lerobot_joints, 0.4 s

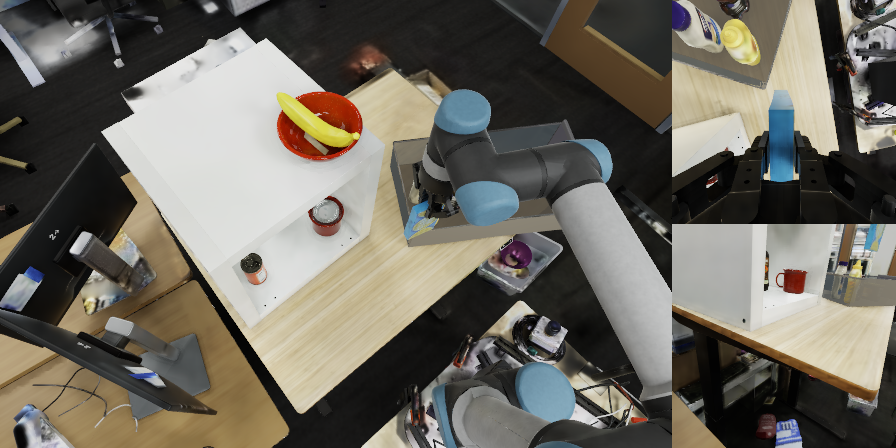R joints -208 -105 107 -92 -90 76, 402 -66 323, 0 0 -100, -97 25 0, 20. Camera 191 358 1106, 34 -29 -89, -64 -76 0
{"j1.pos": -208.5, "j2.pos": -104.7, "j3.pos": 106.8, "j4.pos": -92.3, "j5.pos": -90.1, "j6.pos": 76.3, "grip.pos": 23}

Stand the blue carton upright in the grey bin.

{"j1.pos": -219.7, "j2.pos": -95.5, "j3.pos": 96.5, "j4.pos": -91.0, "j5.pos": -90.2, "j6.pos": 65.0, "grip.pos": 23}
